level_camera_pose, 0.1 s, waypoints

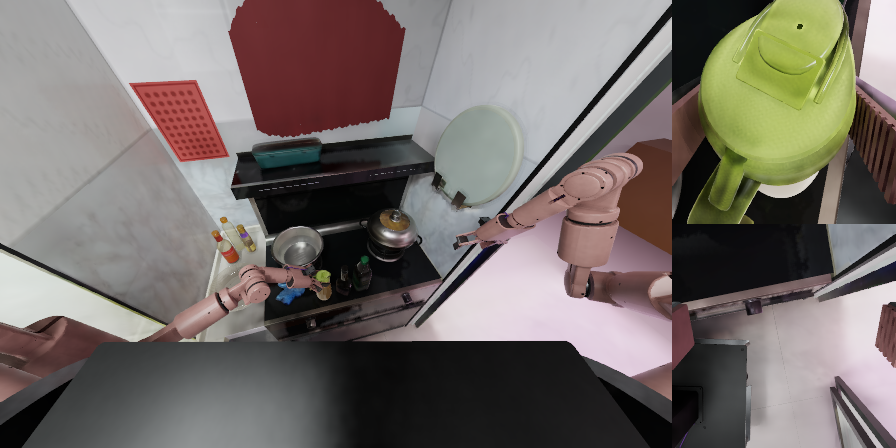R 436 507 378, 0 95 30, 100 -1 4, 81. L -56 736 386, 61 72 33, 48 0 -88, 59. Base. Camera 904, 0 72 69, 100 0 0
R609627344500595530600499504081 L486684347561572533548500412059 B500500500

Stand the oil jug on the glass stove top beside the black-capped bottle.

L486689347561572533548500412018
